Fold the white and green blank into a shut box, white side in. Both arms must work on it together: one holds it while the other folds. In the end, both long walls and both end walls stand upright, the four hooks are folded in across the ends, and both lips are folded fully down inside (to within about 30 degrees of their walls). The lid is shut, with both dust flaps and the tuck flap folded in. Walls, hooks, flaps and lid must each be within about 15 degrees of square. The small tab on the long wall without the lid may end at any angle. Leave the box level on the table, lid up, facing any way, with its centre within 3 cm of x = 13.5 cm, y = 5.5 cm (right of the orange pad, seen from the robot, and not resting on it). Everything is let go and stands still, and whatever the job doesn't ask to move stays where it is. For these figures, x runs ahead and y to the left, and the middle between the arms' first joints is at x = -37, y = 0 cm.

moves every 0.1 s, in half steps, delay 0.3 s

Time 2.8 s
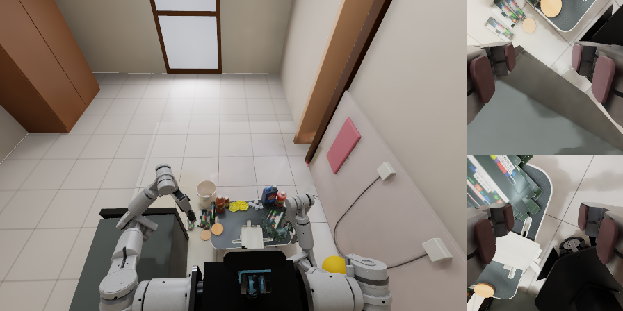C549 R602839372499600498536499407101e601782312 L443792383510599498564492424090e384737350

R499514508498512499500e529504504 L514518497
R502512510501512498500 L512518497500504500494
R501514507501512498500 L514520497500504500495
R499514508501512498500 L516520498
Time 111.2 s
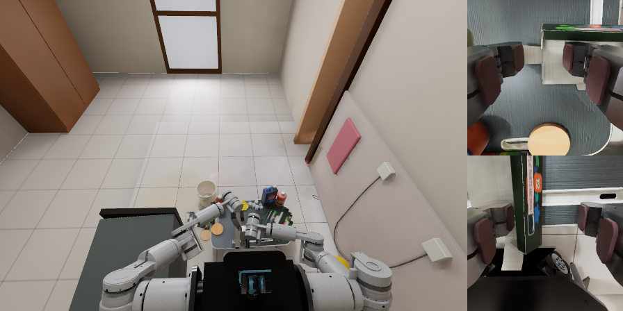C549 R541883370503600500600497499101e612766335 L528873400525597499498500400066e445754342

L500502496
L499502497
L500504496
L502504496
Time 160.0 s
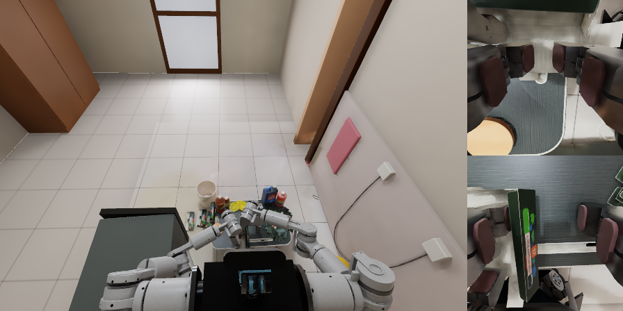C549 R542883392504600500600496500101e602756343 L522881373520598500503500400037e438777321

hold
hold
hold
hold
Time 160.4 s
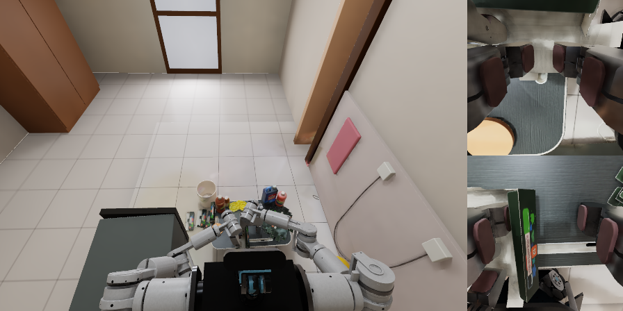C549 R542883392504600500600496500101e602756343 L522881373520598500503500400036e438777321

hold
hold
hold
hold
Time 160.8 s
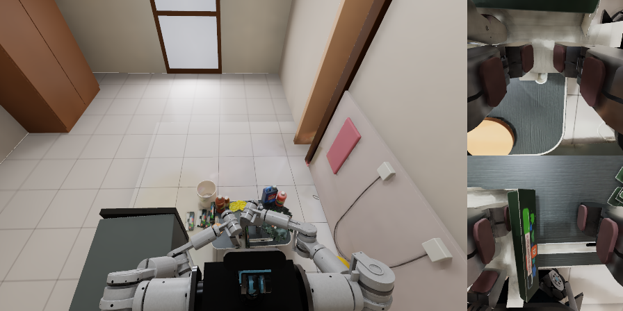C549 R542883392504600500600496500101e602756343 L522881373520598500503500400036e438777321

hold
hold
hold
hold
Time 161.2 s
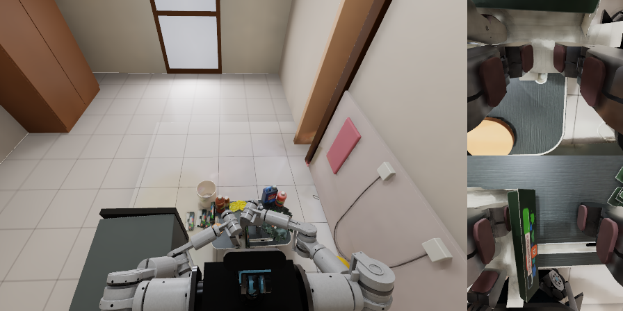C549 R542883392504600500600496500101e602756343 L522881373520598500503500400036e438777321

hold
hold
hold
hold
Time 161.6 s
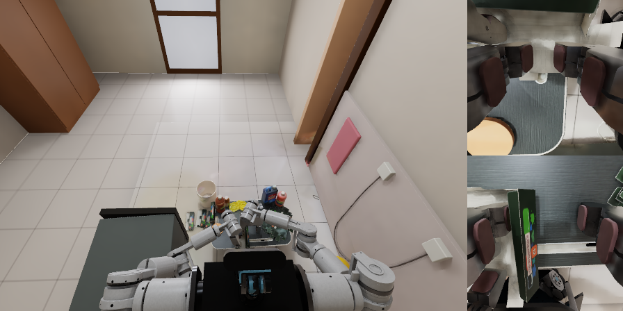C549 R542883392504600500600496500101e602756343 L522881373520598500503500400037e438777321

hold
hold
hold
hold
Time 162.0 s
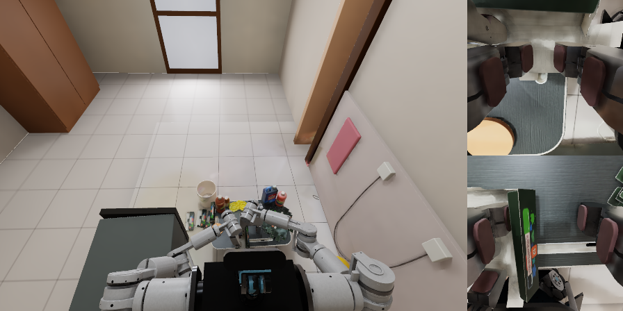C549 R542883392504600500600496500101e602756343 L522881373520598500503500400038e438777321

hold
hold
hold
hold
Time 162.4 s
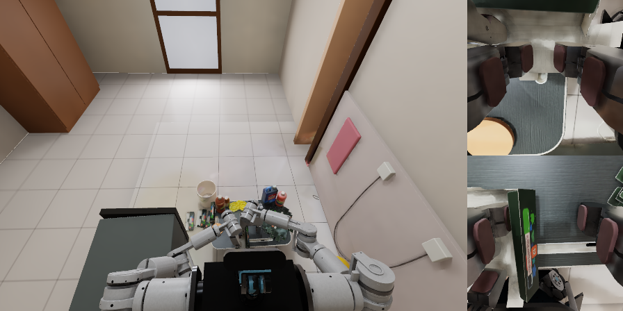C549 R542883392504600500600496500101e602756343 L522881373520598500503500400039e438777321

hold
hold
hold
hold
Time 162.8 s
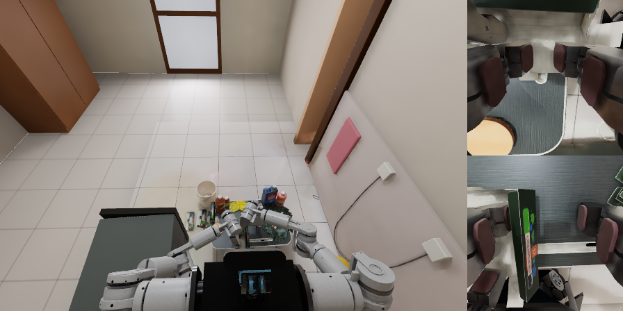C549 R542883392504600500600496500101e602756343 L522881373520598500503500400040e438777321

hold
hold
hold
hold
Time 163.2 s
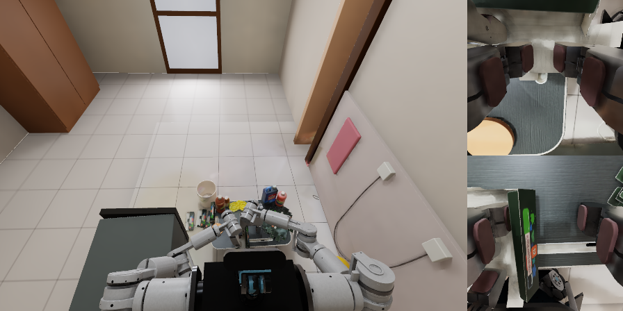C549 R542883392504600500600496500101e602756343 L522881373520598500503500400039e438777321

hold
hold
hold
hold
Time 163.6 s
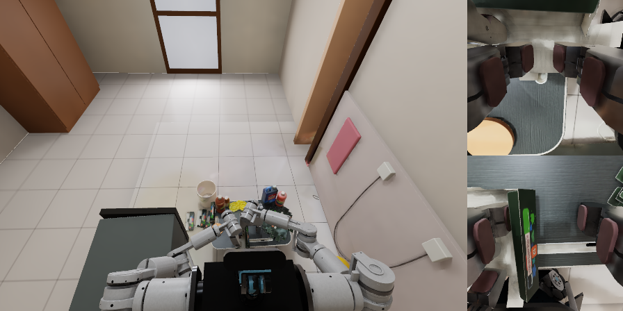C549 R542883392504600500600496500101e602756343 L522881373520598500503500400040e438777321

hold
hold
hold
hold
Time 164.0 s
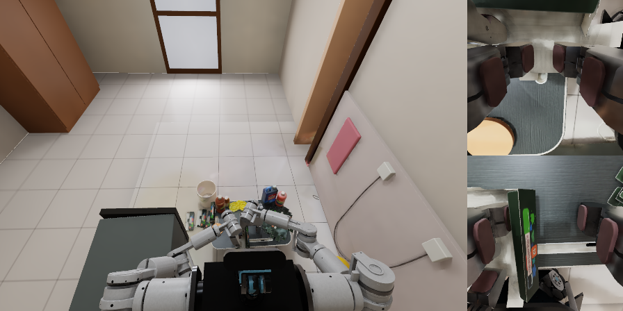C549 R542883392504600500600496500101e602756343 L522881373520598500503500400040e438777321

hold
hold
hold
hold
